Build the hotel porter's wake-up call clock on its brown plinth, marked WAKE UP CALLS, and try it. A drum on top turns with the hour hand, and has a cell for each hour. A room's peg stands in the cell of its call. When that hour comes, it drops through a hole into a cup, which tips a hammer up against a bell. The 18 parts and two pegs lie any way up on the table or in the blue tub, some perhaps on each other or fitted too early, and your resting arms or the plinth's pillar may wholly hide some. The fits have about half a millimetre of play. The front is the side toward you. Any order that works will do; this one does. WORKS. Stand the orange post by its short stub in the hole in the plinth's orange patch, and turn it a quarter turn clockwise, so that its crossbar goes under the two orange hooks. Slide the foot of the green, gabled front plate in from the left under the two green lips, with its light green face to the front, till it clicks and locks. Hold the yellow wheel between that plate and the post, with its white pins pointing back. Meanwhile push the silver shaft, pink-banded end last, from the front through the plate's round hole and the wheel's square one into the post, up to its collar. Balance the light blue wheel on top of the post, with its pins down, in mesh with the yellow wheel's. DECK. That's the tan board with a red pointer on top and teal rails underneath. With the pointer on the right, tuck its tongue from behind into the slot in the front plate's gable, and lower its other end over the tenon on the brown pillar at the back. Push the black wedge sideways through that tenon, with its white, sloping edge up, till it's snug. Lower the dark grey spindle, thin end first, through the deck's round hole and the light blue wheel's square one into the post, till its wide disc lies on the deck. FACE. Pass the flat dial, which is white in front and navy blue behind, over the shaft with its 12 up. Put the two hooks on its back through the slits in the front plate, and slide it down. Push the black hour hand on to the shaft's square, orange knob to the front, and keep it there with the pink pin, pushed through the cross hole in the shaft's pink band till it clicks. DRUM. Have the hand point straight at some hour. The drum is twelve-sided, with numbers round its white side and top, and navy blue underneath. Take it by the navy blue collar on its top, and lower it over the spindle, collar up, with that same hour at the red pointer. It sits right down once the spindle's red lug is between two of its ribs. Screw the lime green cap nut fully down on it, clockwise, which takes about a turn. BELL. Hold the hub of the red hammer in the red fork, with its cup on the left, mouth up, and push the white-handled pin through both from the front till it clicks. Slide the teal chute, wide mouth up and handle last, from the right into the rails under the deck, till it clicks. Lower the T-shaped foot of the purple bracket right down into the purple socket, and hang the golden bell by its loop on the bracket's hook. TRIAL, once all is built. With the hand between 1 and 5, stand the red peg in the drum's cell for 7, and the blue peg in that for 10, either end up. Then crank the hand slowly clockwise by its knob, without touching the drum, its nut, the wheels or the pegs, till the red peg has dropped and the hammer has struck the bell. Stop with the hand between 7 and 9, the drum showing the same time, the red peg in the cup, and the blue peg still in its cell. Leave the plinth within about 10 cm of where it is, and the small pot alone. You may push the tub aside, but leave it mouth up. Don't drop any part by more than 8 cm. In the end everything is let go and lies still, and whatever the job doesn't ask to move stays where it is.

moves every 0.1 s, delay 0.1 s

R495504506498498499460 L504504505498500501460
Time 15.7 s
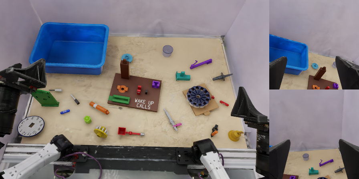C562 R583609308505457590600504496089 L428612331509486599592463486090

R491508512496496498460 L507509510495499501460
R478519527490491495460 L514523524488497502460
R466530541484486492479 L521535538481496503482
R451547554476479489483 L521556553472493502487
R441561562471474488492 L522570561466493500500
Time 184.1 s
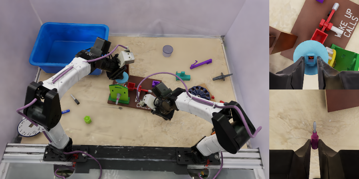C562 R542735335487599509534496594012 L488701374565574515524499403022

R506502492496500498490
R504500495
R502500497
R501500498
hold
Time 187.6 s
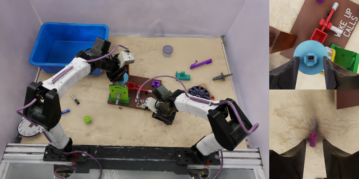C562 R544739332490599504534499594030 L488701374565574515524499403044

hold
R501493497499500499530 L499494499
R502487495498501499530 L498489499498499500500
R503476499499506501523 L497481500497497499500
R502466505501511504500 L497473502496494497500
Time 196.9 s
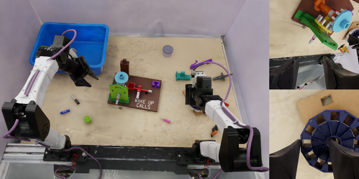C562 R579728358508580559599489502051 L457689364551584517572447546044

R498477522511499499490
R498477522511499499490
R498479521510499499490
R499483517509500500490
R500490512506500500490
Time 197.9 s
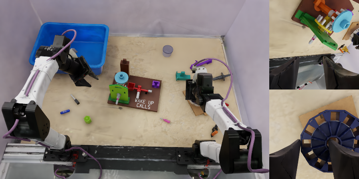C562 R579722364508574567599488501051 L457689364551584517572447546044

R500502499
R500502499
R500502498
R500502498
R500502498
R500502498
R500502499
R494502496497500505490
R489503493494500509490
R478499490491502518490
R470494488488503526490
R464487488486504533490
R462485487484504537490
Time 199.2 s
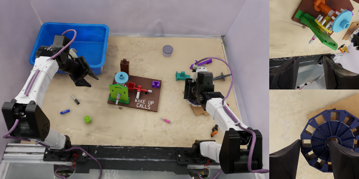C562 R574720364499576565600501500051 L457689364551584517572447546044

R462486485482504539490
R463488484481504540490
R464488484481504541490
R466486486482503542490
R468485488482503543490
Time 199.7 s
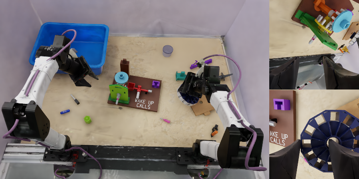C562 R564714363472577557591540491051 L457689364551584517572447546044

R469484489483502544490
R471485490483502544490
R473485491484502544490
R476488493485502544490
R478492494486501545490
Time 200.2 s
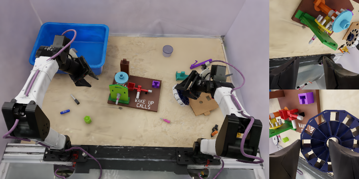C562 R558711363445566551566572478051 L457689364551584517572447546044

R481500492485501544490
R484505491485501544490
R487505491487500539490
R489503491489500534490
R491499491492499527490
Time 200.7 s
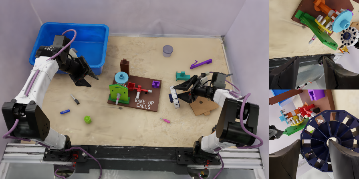C562 R554716363426547548531587463050 L457689364551584517572447546044

R493497491493499523490
R494496489494498519490
R495497488493497516490
R495497487493497514490
R495496487494497512490
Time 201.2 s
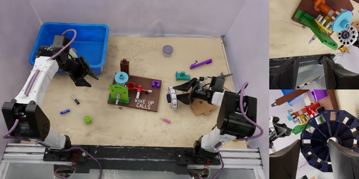C562 R553718363421538549519590460050 L457689364551584517572447546044

R495495487494497512490
R495496486494497511490
R495496486493496511490
R495496486493496511490
R495496487493497510490
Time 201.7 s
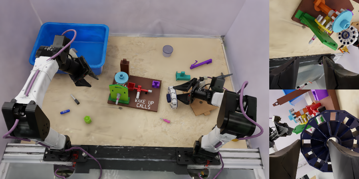C562 R553718363420536549516590460050 L457689364551584517572447546044

R496496488494497508490
R496496491496497506490
R497496495498498504490
R499498498
hold
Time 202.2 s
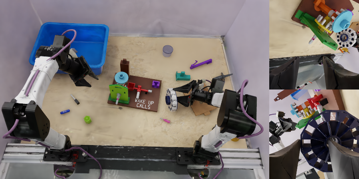C562 R552717360416532545510589456050 L457689364551584517572447546044

hold
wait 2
R501504501
R501506501
R500509501
R500509502
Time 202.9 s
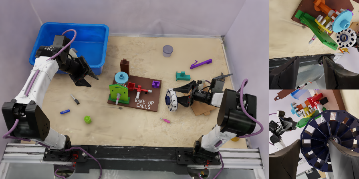C562 R552718360416531544509589454050 L457689364551584517572447546044

R500508502
R501506502503500499490
R501504502503500498490
R500502502503500498490
R500501502503500499490
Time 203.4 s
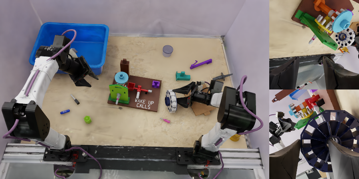C562 R552720360416531544509588454050 L457689364551584517572447546044

R500501502503500499490
R500501502503500499490
hold
hold
hold
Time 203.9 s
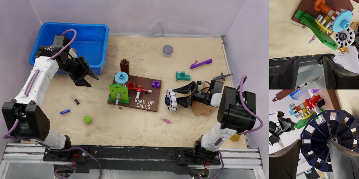C562 R552720360416531544509589456050 L457689364551584517572447546044

hold
R500501500500500499514
R500501500500501499510
R500501500500501499509
hold
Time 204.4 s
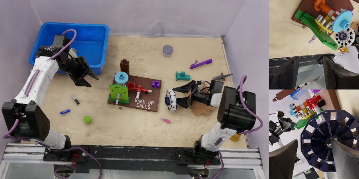C562 R552720360416530545509590456061 L457689364551584517572447546044

hold
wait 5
R503501500
R504501499499500499500
R506501498
R507500498
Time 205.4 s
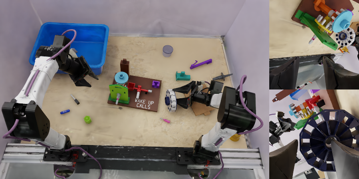C562 R552721360416531545509589455060 L457689364551584517572447546044

R508499499
R507498500
R507497500502498498500
R508497500502498498500
R510495502506499496500
